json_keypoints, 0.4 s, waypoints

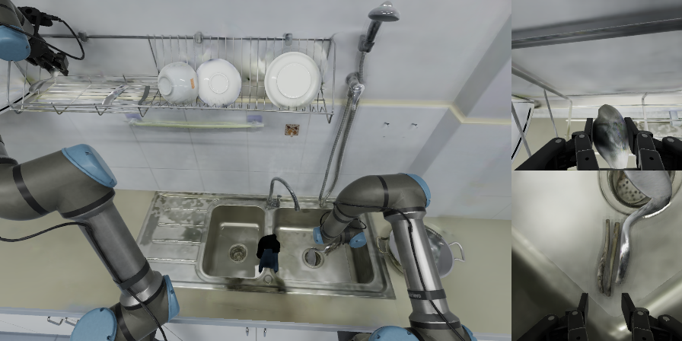R 579 -464 -143, 1 -9 -100, 69 72 -6, 44. L 708 687 726, 45 13 -88, 2 -99 -14, 41. Camera -104 -39 1162, 67 4 -75, 5 -100 0
{"right": {"points": [577.9, -453.0, -23.3, 557.2, -487.0, -141.0, 601.5, -440.8, -144.7]}, "left": {"points": [653.5, 670.8, 832.2, 708.6, 656.6, 722.2, 707.2, 717.0, 730.6]}}

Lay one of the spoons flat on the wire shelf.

{"right": {"points": [581.9, -456.2, -35.2, 563.2, -485.6, -153.4, 603.0, -446.3, -156.2]}, "left": {"points": [653.4, 671.4, 824.4, 707.9, 677.3, 717.2, 707.4, 697.6, 720.0]}}
